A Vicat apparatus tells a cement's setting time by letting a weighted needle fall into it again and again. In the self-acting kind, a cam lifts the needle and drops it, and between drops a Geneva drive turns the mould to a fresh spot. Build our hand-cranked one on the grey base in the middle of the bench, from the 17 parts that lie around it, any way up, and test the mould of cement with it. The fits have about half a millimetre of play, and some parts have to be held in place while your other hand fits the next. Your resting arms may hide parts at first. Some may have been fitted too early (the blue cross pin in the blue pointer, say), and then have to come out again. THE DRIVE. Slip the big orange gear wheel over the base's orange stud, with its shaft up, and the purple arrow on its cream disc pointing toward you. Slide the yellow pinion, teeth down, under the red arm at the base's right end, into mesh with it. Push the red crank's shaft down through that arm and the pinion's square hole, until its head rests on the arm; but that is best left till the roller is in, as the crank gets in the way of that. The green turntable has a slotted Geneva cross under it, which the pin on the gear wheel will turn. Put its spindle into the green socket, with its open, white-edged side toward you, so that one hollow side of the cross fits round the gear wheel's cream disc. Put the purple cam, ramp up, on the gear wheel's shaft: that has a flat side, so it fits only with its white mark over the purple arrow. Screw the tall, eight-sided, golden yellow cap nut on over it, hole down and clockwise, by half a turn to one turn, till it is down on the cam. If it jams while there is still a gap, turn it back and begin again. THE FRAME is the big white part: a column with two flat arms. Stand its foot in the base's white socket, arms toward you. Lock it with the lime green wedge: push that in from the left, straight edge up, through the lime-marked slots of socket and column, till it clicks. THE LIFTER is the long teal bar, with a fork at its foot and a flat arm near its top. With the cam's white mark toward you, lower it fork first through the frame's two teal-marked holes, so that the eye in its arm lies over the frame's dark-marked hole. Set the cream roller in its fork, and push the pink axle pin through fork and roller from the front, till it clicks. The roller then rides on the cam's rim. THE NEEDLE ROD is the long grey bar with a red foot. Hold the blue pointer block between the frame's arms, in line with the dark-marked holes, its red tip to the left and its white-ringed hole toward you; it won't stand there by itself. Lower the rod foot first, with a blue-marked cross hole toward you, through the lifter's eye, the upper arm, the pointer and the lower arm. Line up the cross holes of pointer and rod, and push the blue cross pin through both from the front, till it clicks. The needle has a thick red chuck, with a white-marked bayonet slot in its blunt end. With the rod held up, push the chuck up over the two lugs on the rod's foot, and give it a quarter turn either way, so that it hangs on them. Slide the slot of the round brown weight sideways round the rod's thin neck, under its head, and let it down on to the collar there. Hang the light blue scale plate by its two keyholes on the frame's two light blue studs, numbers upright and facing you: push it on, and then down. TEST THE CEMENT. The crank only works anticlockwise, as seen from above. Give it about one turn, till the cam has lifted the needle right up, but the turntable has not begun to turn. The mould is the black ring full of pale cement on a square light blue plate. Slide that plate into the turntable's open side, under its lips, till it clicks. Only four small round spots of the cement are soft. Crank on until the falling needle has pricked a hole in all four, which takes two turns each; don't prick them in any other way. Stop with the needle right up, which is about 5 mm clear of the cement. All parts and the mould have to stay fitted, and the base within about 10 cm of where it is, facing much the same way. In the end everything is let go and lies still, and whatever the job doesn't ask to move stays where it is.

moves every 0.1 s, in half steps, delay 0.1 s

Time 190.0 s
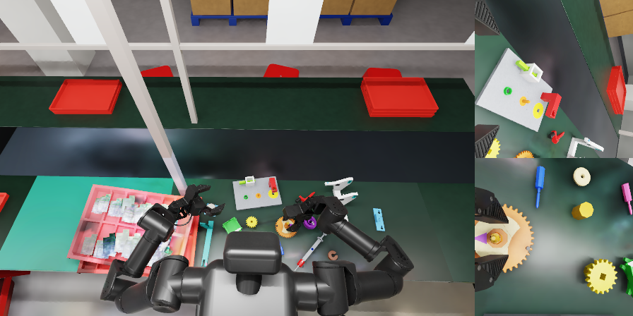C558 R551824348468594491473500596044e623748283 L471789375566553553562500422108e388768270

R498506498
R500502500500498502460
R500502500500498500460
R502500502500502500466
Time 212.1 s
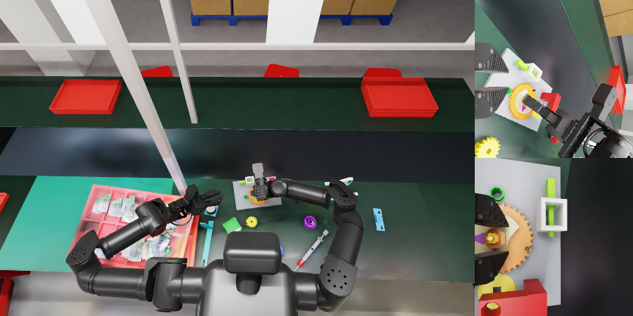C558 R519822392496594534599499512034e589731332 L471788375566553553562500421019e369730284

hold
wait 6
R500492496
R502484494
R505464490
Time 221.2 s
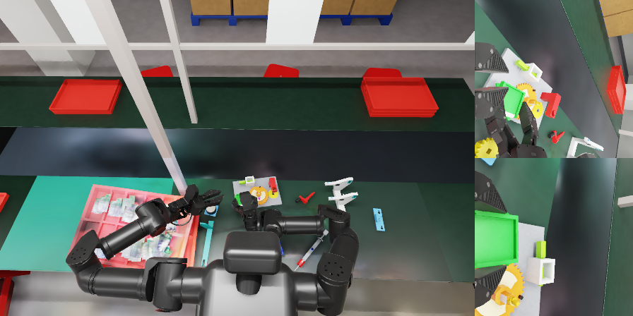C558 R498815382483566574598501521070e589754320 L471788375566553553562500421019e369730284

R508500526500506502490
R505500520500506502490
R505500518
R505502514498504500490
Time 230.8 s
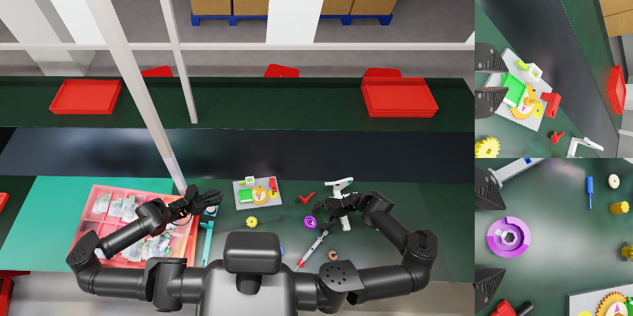C558 R585822354451587494487500599079e631722284 L471788375566553553562500421019e369730284

R474532494
R480528495
R484528495
R494518496
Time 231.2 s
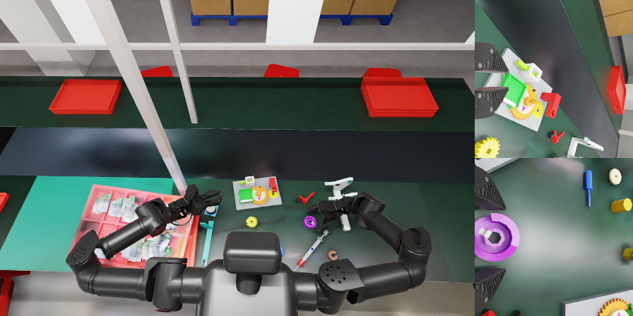C558 R581827353451587493486500599079e631724286 L471788375566553553562500421019e369730284

R498506496
R500500500502502500460
R500500500502502500460
R504502498500500500460
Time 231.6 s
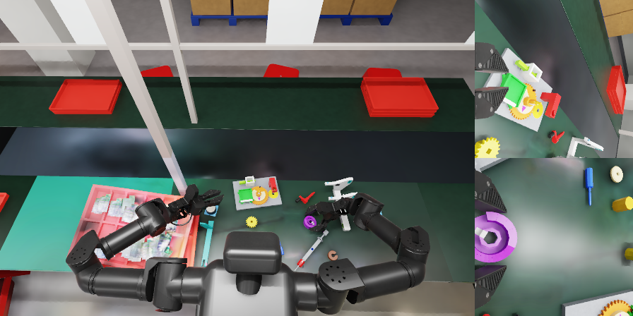C558 R579829353451587494487499599068e630724287 L471788375566553553562500421019e369730284

R502502498500500500460
R502502500500500500460
R500502500500500500460
R500496498
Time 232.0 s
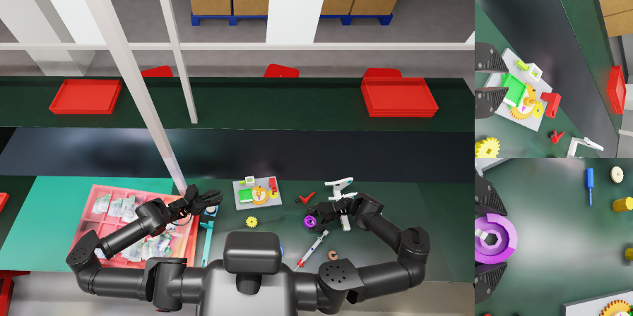C558 R580829353451587494487499599064e630724286 L471788375566553553562500421019e369730284

R500490498
R500474500
R500458504
R498446508
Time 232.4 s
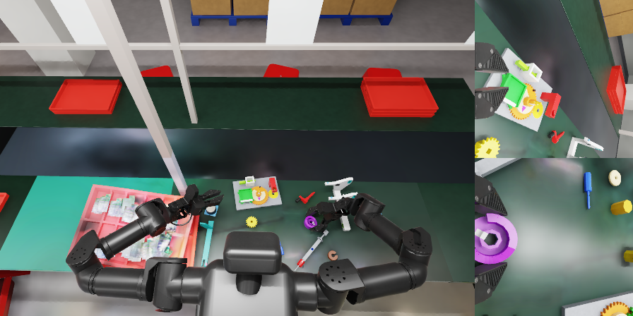C558 R580827352451587493487500599064e631723285 L471788375566553553562500421019e369730284

R498440508
R498460508
R498482506
R498494502
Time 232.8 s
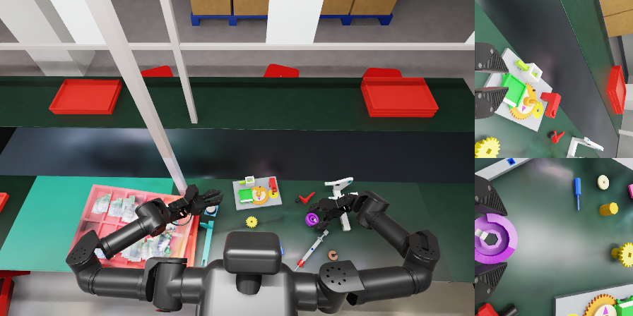C558 R580819353451587494487500599064e632720282 L471788375566553553562500421019e369730284

R498494504
R498496504
R498496504
R498496502
R500496502
hold
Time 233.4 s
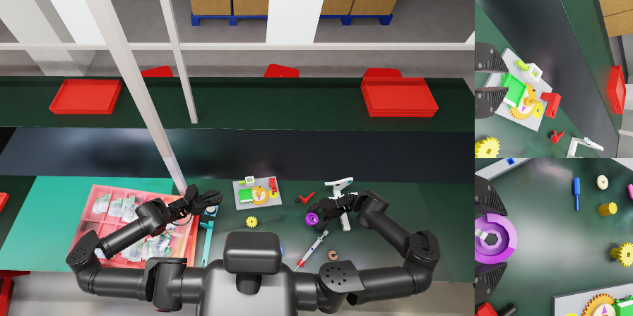C558 R580818353451587494487499599064e632720282 L471788375566553553562500421019e369730284

hold
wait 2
R488492509500506500490
R477484515500512500490
R457472525500516500490
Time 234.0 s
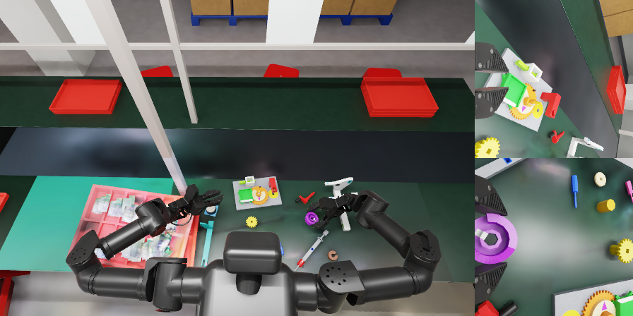C558 R579818353451587495489500599064e632720282 L471788375566553553562500421019e369730284

R450466531500522500490
R444462533502522500490
R444464533502522500490
R440464534502522502490
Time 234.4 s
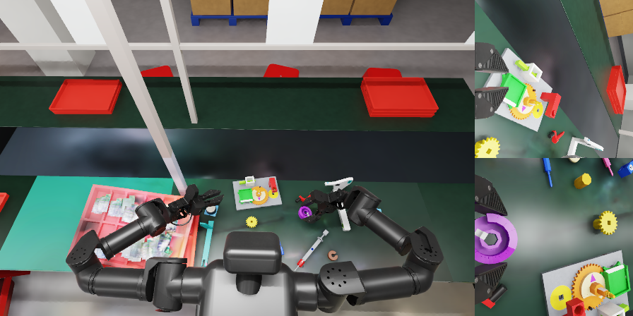C558 R569811360451587503507500600064e632719283 L471788375566553553562500421019e369730284

R440462534502522500490
R461474522502512500490
R457478525502512500490
R452480533500524500490
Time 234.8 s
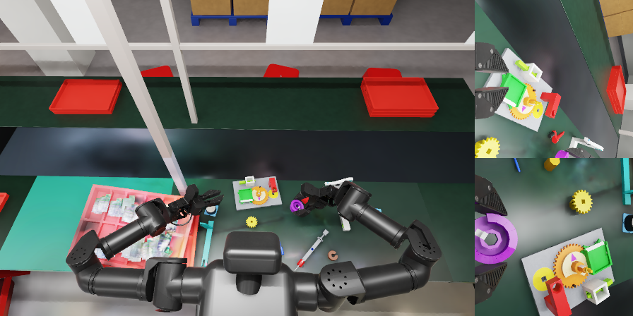C558 R560805366452587511522500598064e631718287 L471788375566553553562500421019e369730284

R436472534502522500490
R440480536502522500490
R434484538500524500490
R442490535500524500490
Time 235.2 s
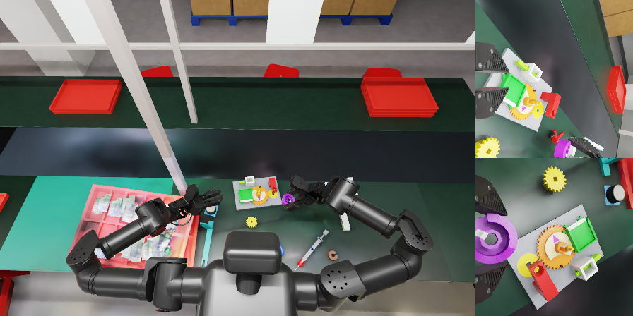C558 R549801373455587520540500592064e627719296 L471788375566553553562500421019e369730284

R440494538502522500490
R440504538500526500490
R442506531500522500490e459536553
R444512531500522500490e455540549
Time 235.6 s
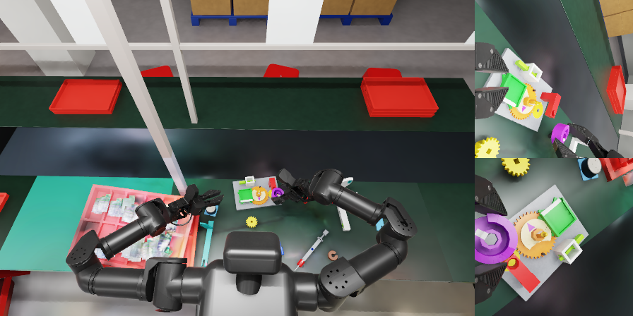C558 R537800381460587529557499582064e620722308 L471788375566553553562500421019e369730284

R440518532498526502490
R444518527498522500490
R465512518500512500490
R471510514500510500490
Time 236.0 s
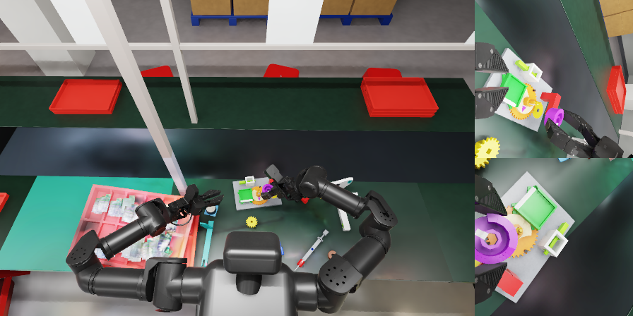C558 R527803387465587535569499572064e611729317 L471788375566553553562500421019e369730284

R475510518500514500490
R469508514500510502490
R477508511500508500490
R481508509500508500490
